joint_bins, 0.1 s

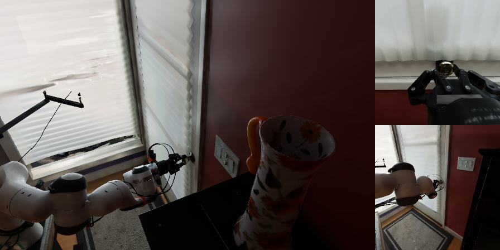R joints -40 80 63 -97 157 133 -138, 800 204 151, 97 23 -3, 3 -1 100, 50. Camera 551 -798 1178, 20 77 -60, 97 -25 1

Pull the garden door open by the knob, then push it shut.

129 128 128 130 127 129 129 27
